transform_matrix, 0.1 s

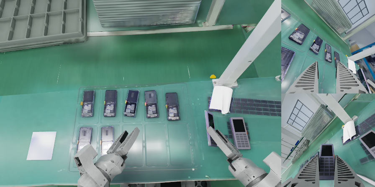R 510 -138 97, 82 43 -38, 1 -67 -74, 50. L 497 165 88, 79 -39 -47, 8 -70 71, 57. Camera 383 89 732, 39 7 -92, 5 -100 -5
right matrix: 0.578 0.007 0.816 0.510 -0.605 -0.667 0.435 -0.138 0.547 -0.745 -0.382 0.097; gripper: 0.050
left matrix: 0.610 0.080 0.788 0.497 0.598 -0.699 -0.393 0.165 0.519 0.711 -0.474 0.088; gripper: 0.057

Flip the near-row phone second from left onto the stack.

right matrix: 0.582 0.037 0.812 0.511 -0.377 -0.873 0.310 -0.187 0.721 -0.487 -0.494 0.095; gripper: 0.039
left matrix: 0.624 0.095 0.776 0.482 0.418 -0.879 -0.228 0.203 0.660 0.467 -0.588 0.079; gripper: 0.056
